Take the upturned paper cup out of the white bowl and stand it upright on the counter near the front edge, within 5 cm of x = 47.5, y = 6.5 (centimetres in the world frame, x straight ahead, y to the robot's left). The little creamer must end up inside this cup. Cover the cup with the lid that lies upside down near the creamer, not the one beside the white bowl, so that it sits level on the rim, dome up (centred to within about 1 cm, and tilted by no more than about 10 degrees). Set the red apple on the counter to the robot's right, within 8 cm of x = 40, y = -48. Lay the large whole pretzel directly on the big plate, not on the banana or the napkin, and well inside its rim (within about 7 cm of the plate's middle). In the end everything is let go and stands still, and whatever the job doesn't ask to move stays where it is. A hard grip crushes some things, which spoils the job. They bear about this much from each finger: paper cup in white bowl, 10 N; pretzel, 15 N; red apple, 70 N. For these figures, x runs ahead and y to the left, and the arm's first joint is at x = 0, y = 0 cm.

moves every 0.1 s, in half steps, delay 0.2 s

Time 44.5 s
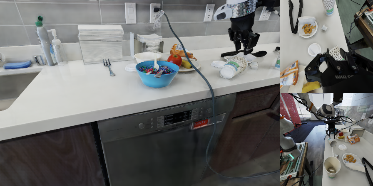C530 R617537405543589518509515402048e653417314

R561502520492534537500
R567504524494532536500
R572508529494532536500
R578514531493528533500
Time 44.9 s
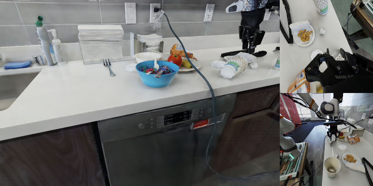C530 R626537410530595509490513401048e655417312

R578518533494526530500
R567520531494522525500
R553524527494516524500
R541526523495512521500
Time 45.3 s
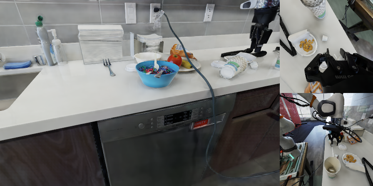C530 R639537416516599504471509405048e658417313

R530524523494510517500
R523520521495506515500
R516516520495504515500
R509512518496502512500
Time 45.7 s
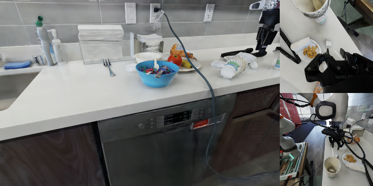C530 R648540419508600502462505408048e661417315

R507512519496502512500
R507510519495502510500
R507510519495502510500
R507512519495500510500
